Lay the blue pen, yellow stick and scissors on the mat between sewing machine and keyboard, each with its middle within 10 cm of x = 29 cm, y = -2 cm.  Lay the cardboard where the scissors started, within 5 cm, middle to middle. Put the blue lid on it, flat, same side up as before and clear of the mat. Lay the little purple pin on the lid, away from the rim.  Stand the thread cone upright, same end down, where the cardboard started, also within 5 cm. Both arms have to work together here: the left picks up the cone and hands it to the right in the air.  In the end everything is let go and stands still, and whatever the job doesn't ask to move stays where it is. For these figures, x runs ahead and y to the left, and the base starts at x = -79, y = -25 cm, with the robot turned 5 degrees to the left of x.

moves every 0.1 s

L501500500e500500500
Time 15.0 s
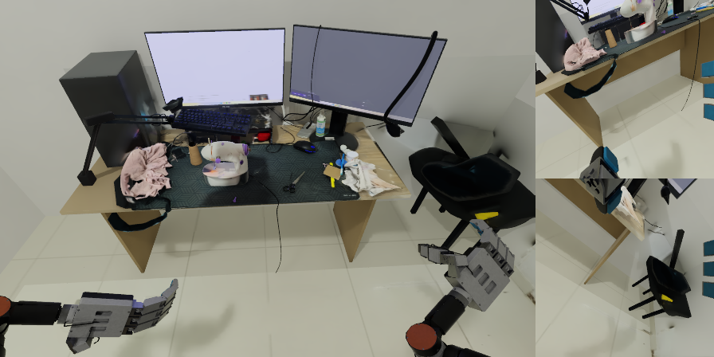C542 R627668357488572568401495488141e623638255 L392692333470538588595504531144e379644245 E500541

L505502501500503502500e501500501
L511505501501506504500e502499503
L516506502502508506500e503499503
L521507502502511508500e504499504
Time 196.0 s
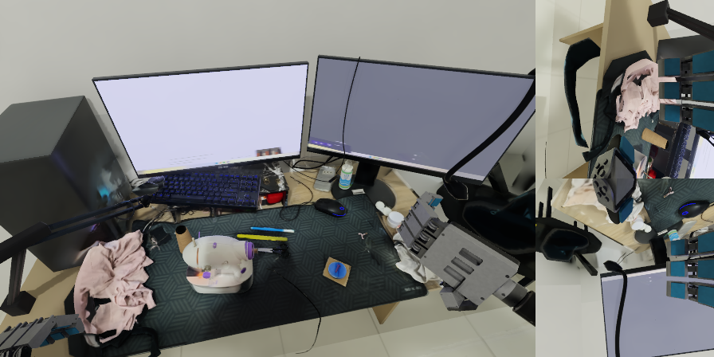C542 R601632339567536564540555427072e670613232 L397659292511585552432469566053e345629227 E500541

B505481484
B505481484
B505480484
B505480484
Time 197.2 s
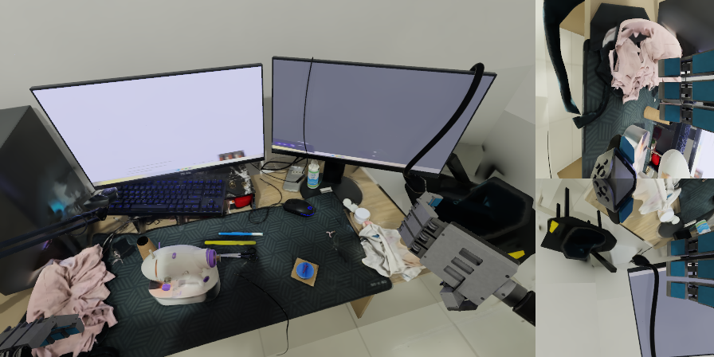C541 R603628340566536566541555428072e674609235 L399655289510585552430469564053e349624223 E500541

B505480485
B504485488
B503490492
B502495495
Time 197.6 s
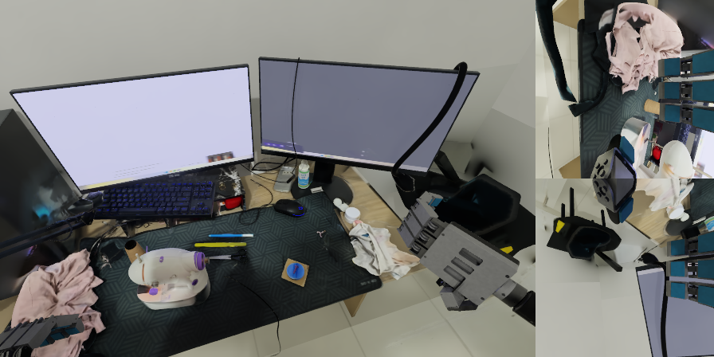C542 R603628340566536566541555428072e674610235 L400656289510585552430469565053e349625223 E500541

hold
hold
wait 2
L500501506
L500503511
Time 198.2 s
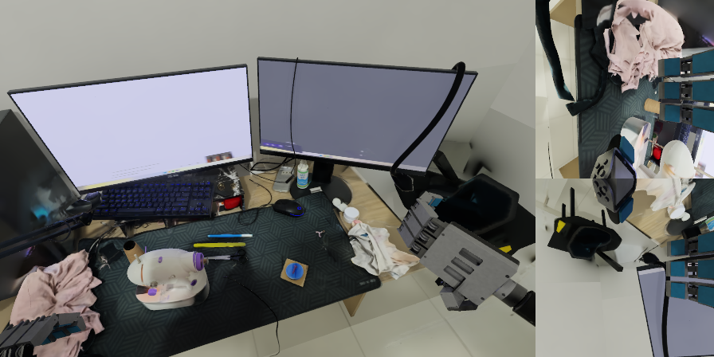C542 R603628340566536566541555428072e674610235 L399656291510585552430469565053e349625224 E500541

L499503513
L499504514
L500504513
L500503513e501502515
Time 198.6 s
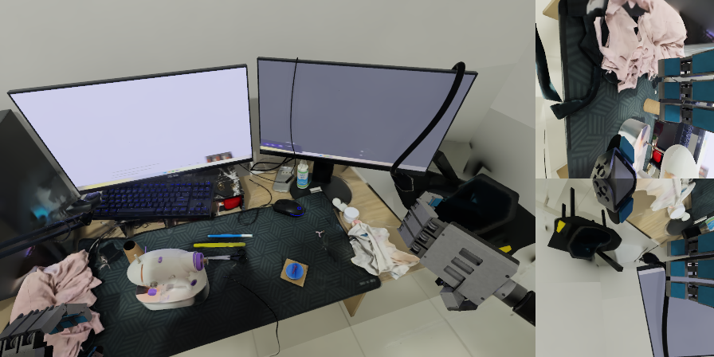C542 R603628340566536566541555428072e674610235 L399658297510585552430469565053e349626228 E500541

L500503513e501502517
L501501509
L500502509
L500503512
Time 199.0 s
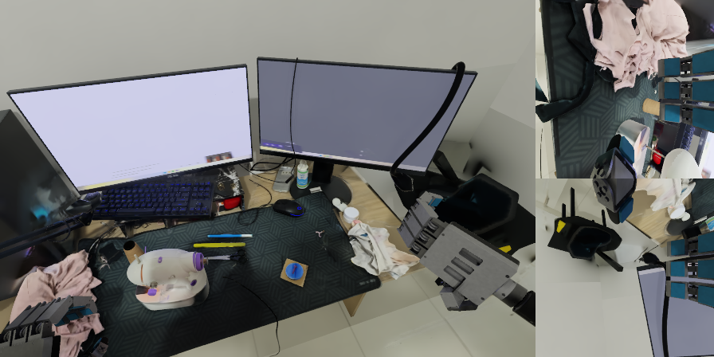C542 R603628340566536566541555428072e674610235 L399660301510585552430469565053e350627233 E500541

L500503513
L500504514
L500503514
L500503513
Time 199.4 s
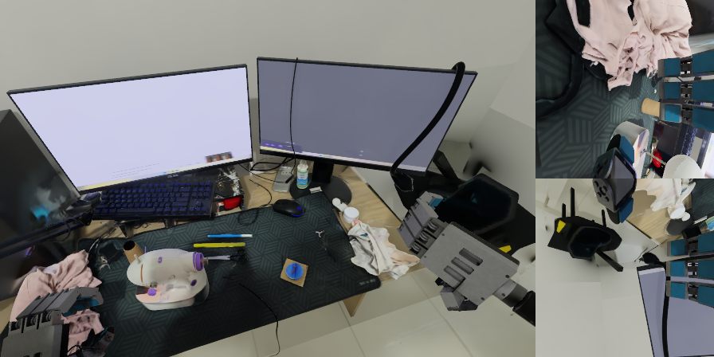C542 R603628340566536566541555428072e674610235 L399661307510585552430469565053e350627236 E500541

L500503513e502500514
L500502509e501500512
L501502509
L500504512
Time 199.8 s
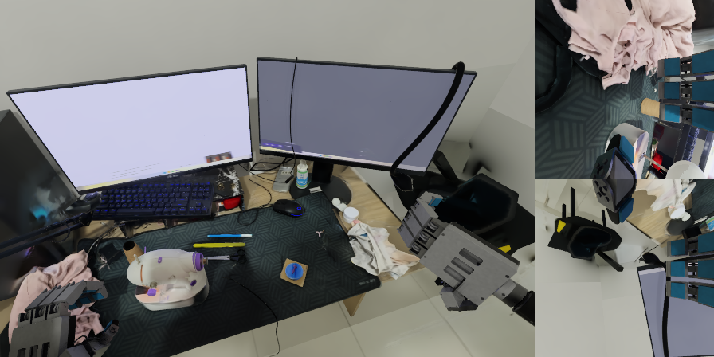C542 R603628340566536566541555428072e674610235 L399663312510585552430469565053e351627240 E500541

L500503513
L500503513
L500504513
L500503512499499500500
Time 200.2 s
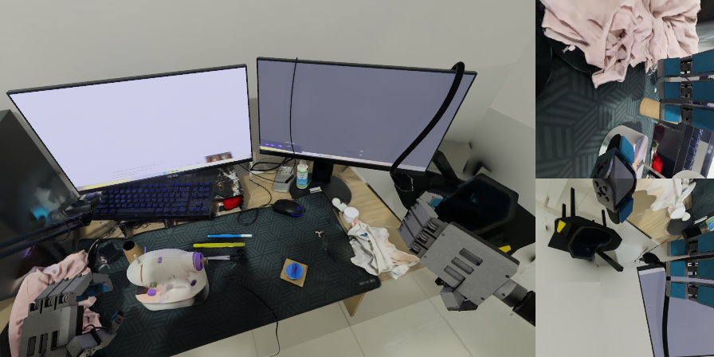C542 R603628340566536566541555428072e674610235 L399665317509585551430469564053e352628243 E500541

L500503511
L501503509
L501503508
L501503507
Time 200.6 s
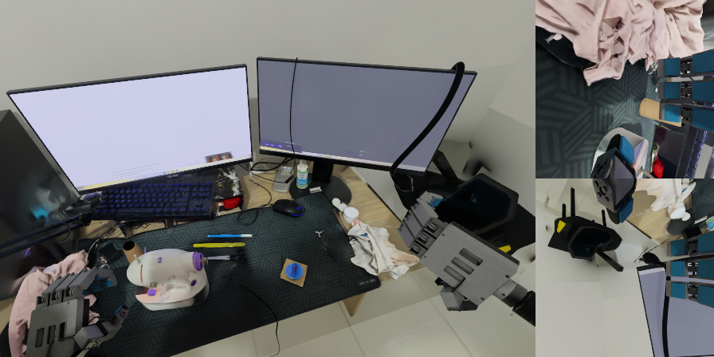C542 R603628340566536566541555428072e674610235 L399666321509586551430469564053e353628244 E500541

L501503506
L501503506
L501503505
L501502504
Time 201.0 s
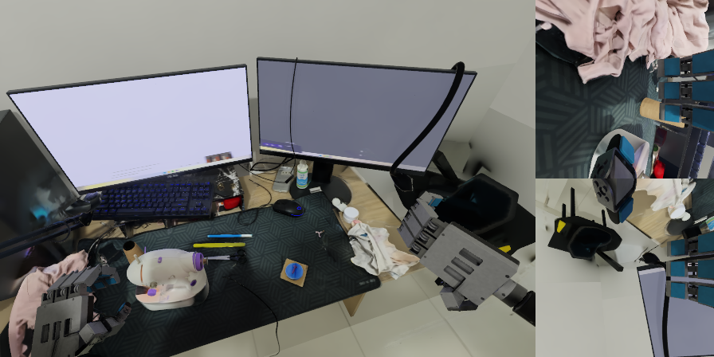C542 R603628340566536566541555428072e674610235 L400668323509586551430469564053e355629245 E500541

L501501504
L501502503
L501502503
L501502503
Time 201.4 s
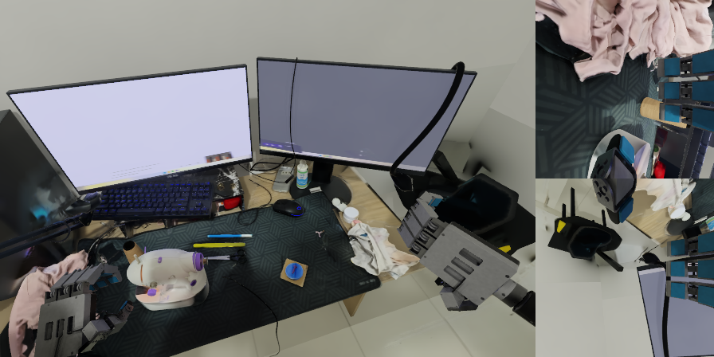C542 R603628340566536566541555428072e674610235 L400669325509586551430469564053e356629246 E500541

L501502503
L501501503
L500501502
L500501502
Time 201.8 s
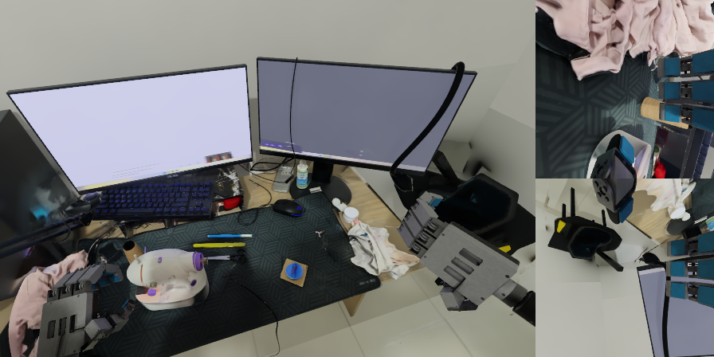C542 R603628340566536566541555428072e674610235 L400669326509586551430469564053e356629246 E500541

L501501502
L501501502
L501501502
L501501502
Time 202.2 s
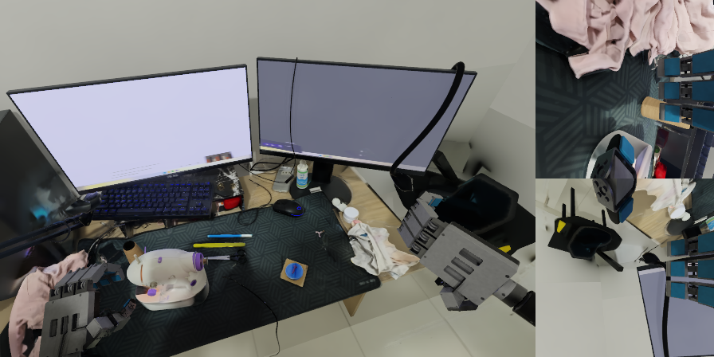C542 R603628340566536566541555428072e674610235 L401670327509586551430469564053e357630247 E500541

L500501502
L500501502
L501501502
L501501502
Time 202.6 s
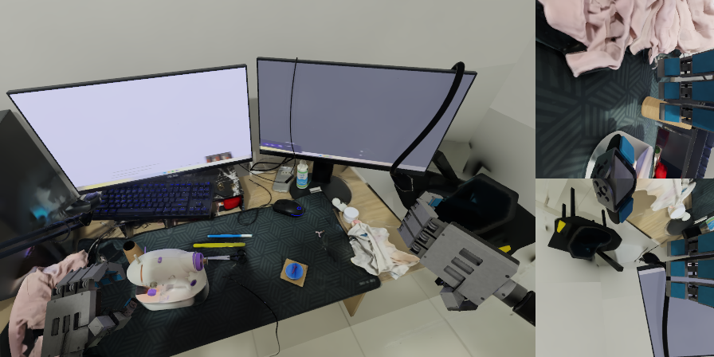C542 R603628340566536566541555428072e674610235 L401671327509586551430469564053e358630247 E500541

hold
hold
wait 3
L504500502
L508500503
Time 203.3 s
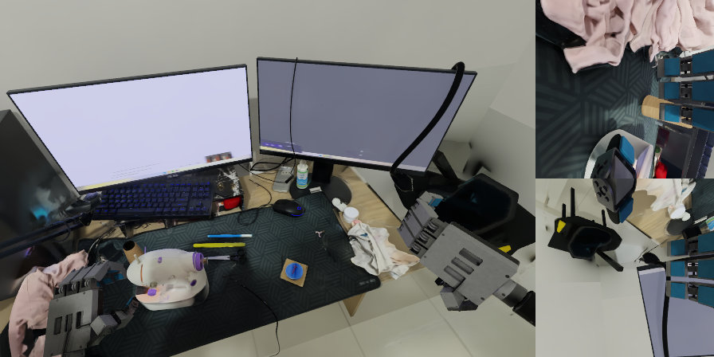C542 R603628340566536566541555428072e674610235 L401671328509586551430469564053e358630247 E500541

L508500502
L507500501
L507500501
L506500500
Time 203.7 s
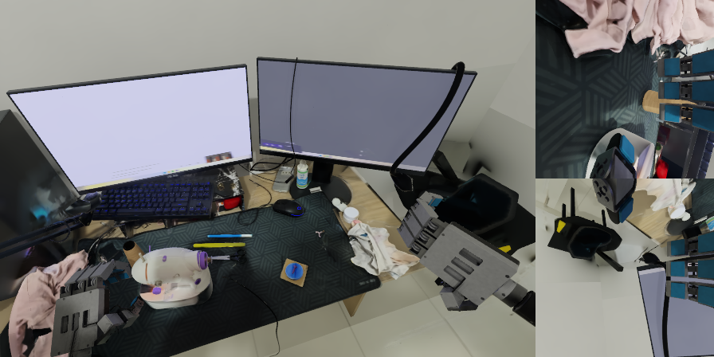C542 R603628340566536566541555428072e674610235 L405671329509586551430469564052e361631248 E500541

L505499500
L505499500
L505500500
L504500500
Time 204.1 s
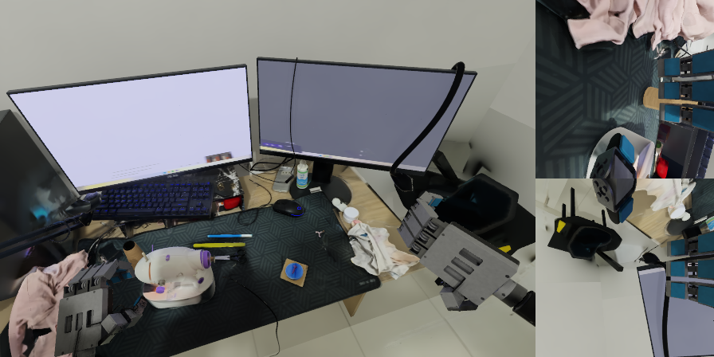C542 R603628340566536566541555428072e674610235 L407671329509586551430469564052e363632248 E500541

L503500500
L503500500
L503500500
L503500500
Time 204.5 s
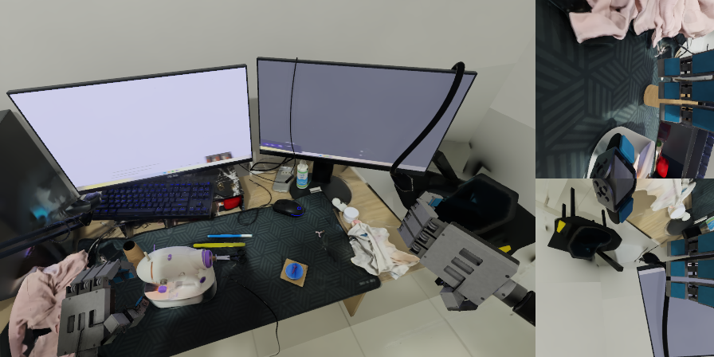C542 R603628340566536566541555428072e674610235 L408671329509586551430469564052e363632248 E500541

L502500500
L502500500
L503500500
L503500500
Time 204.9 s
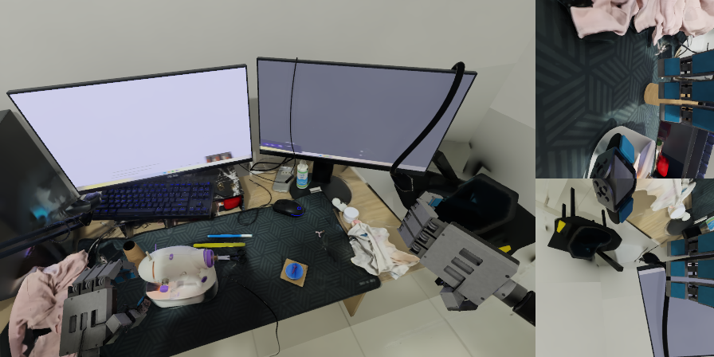C542 R603628340566536566541555428072e674610235 L409671329509586551430469564052e364633248 E500541

L502500500
L502499500
L502499500
L503500500
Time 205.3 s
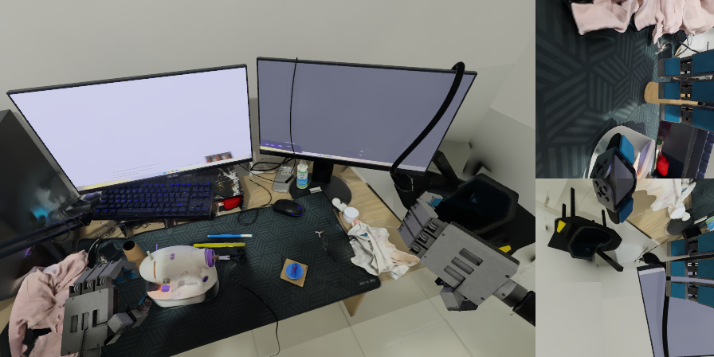C542 R603628340566536566541555428072e674610235 L410671329509586551430469564052e365633248 E500541

L503500499
L502500499
hold
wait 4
L503502499498505495500
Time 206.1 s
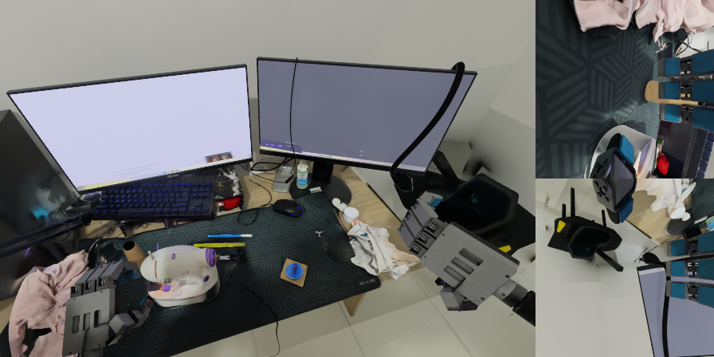C542 R603628340566536566541555428072e674610235 L411671329509586551430469564052e366633248 E500541

L505505498497510491500
L502504498498507494500
L502503498497506495500
L504503499496508493500
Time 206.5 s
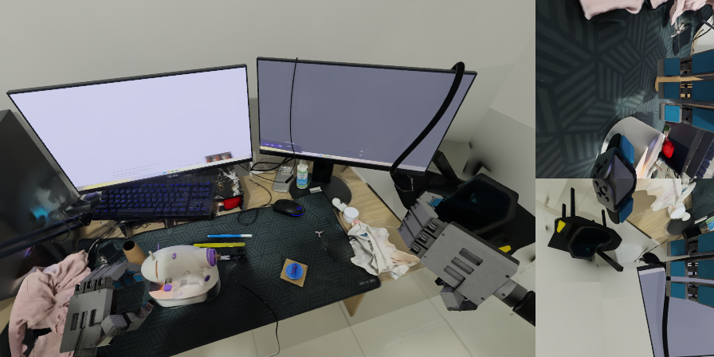C542 R603628340566536566541555428072e674610235 L413673328528586544436482575052e359630249 E500541

L503503499497508493500
L501502499499504496500
L501501499
L504500499
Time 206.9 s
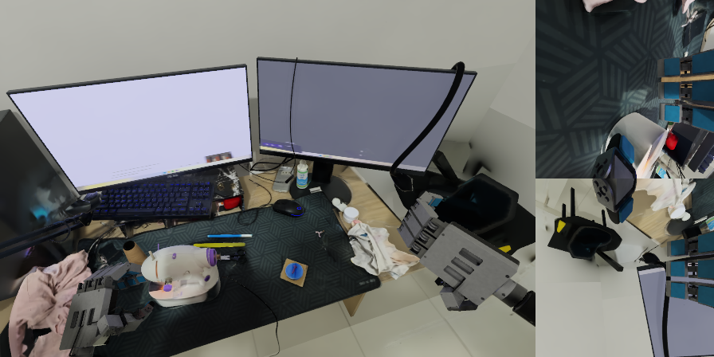C542 R603628340566536566541555428072e674610235 L415674327535585540440487579052e357629250 E500541

L504501499
L503501499
L503500499
L503500499
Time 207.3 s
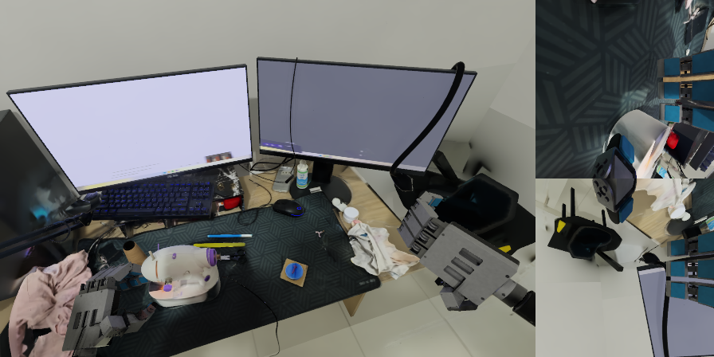C542 R603628340566536566541555428072e674610235 L416674327535585541440487579052e358630250 E500541

L503500499
L502500499
L502501500
L502501500
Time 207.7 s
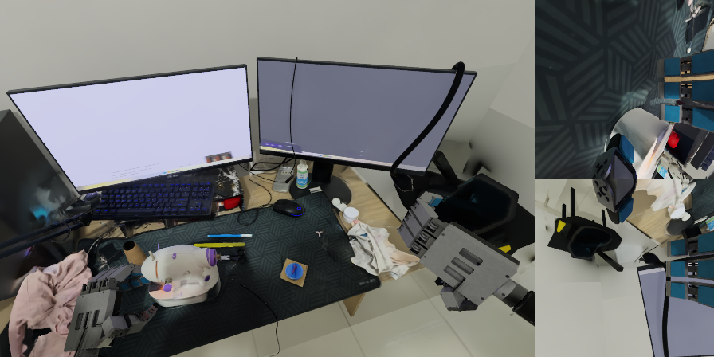C542 R603628340566536566541555428072e674610235 L417674326535585541440487579052e359630249 E500541

hold
L502500499
L502500499
L502500499
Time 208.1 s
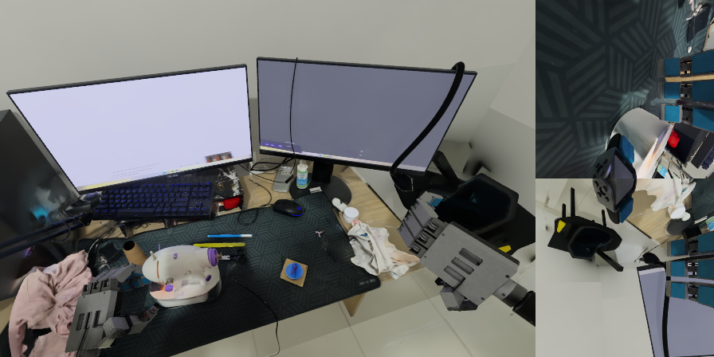C542 R603628340566536566541555428072e674610235 L418674326535585541440487579053e359630249 E500541

L502500500
L502500500
L502500499
L503500499
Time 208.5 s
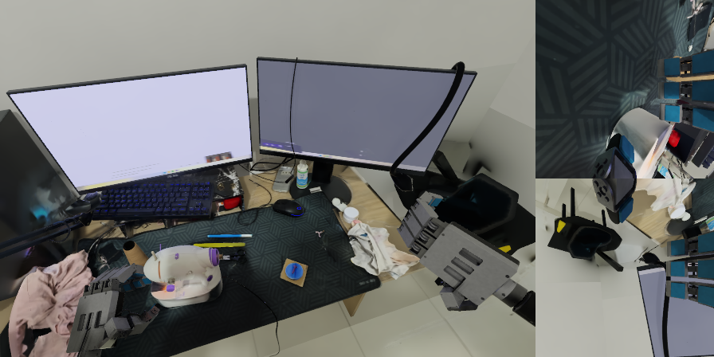C542 R603628340566536566541555428072e674610235 L419674326534585541440487579053e360631249 E500541

L502500500
hold
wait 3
L495498498
L489495497
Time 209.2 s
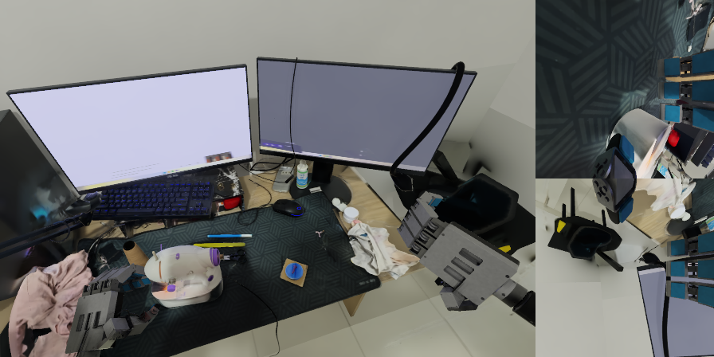C542 R603628340566536566541555428072e674610235 L418674325535585541440487579053e359630249 E500541

L487495497
L490496498
L490496501500498500500
L489495504500496499500
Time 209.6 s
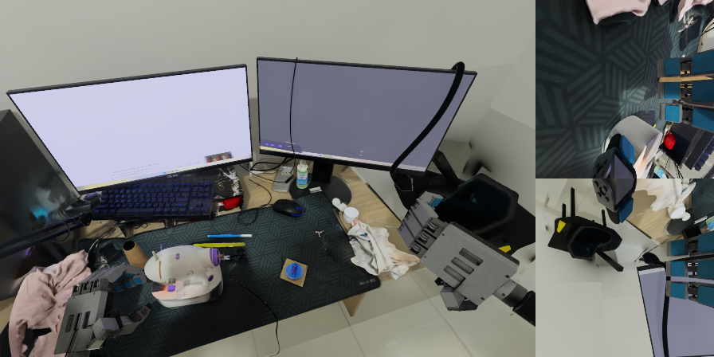C542 R603628340566536566541555428072e674610235 L413672325534584541438487577053e355628249 E500541

L489495505501495498500
L488495505501495499500
L489495505500496499500
L489494505501496498500
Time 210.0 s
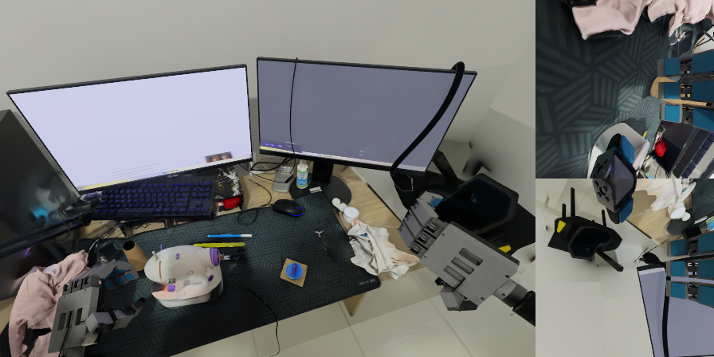C542 R603628340566536566541555428072e674610235 L408669327533583545432488573053e355628249 E500541

L490495504501496499500
L491496505500496499500
L490495507501496498500
L489494508501495498500
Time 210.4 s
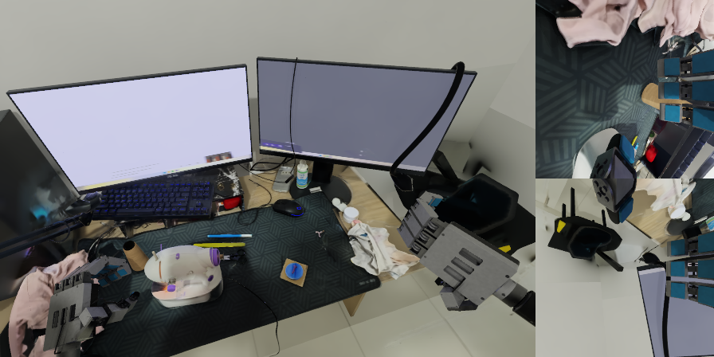C542 R603628340566536566541555428072e674610235 L404667330533582547428489569053e354628249 E500541

L489495507501495498500
L490495507501496498500
L491495507500496499500
L493496505500496499500
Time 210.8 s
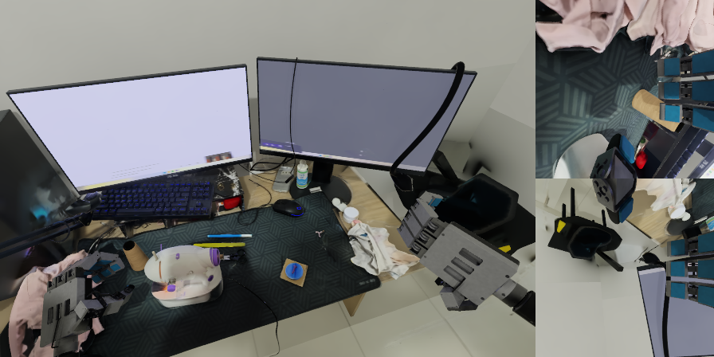C542 R603628340566536566541555428072e674610235 L400665333531581550423490564053e354628250 E500541

L495497505502492497500
L497497506503487495500
L499498506502485495500
L499498506502485495500
